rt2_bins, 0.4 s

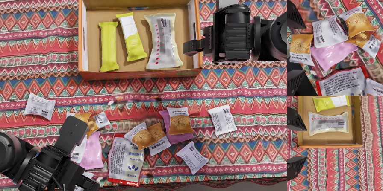R 488 -150 138, 24 10 -97, -2 -99 -11, 59. L 220 183 27, 0 0 -100, -51 -86 0, 88. Camera 154 14 1016, 26 -1 -97, -5 -100 0

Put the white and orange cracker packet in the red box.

0 128 128 128 128 128 128 114 127 128 117 128 128 128 48
